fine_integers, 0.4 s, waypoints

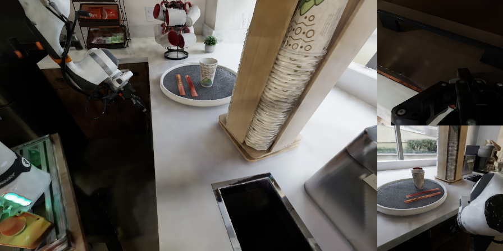R 499 97 -69, 36 -57 -74, 40 81 -43, 0. Camera 282 -508 416, 46 57 -68, 79 -62 1
49868,9700,-6944,4037,25285,-7391,0

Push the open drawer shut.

51902,9543,-7652,3869,25038,-7327,0
